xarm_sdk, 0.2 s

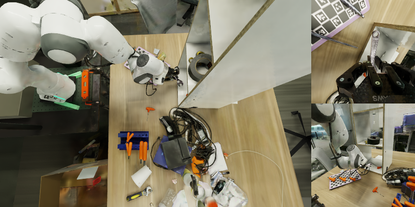R 723 87 86, 58 8 -81, 73 38 56, 15. Camera 578 -281 947, 0 21 -98, 100 -2 0
arm.set_servo_cartesian([722.6, 87.1, 86.1, 145.1, 9.5, 111.2])
arm.set_gripper_position(159)

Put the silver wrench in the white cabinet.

arm.set_servo_cartesian([791.9, 87.5, 58.6, 143.6, 9.7, 111.5])
arm.set_gripper_position(2)
